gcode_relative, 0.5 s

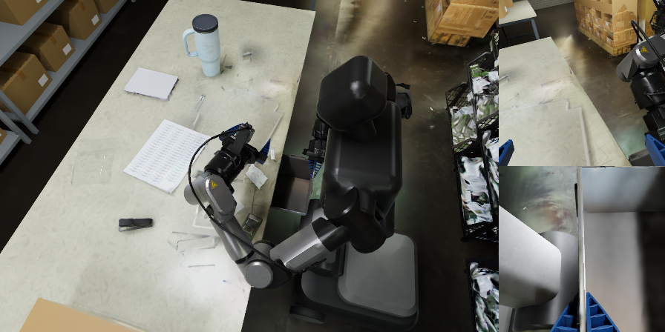R 81 -99 -88, 0 78 -63, 100 0 -1, 3. L 315 -27 208, -26 -95 -19, -95 29 -12, 101. Camera 183 570 1021, 12 -50 -86, -97 -24 0

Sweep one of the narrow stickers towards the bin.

T1 G91 G1 X0.0 Y0.0 Z0.0 A0.0 B0.0 C0.0 S0.0
T2 G91 G1 X-73.2 Y-85.2 Z-51.4 A17.0 B-11.5 C-23.7 S101.0
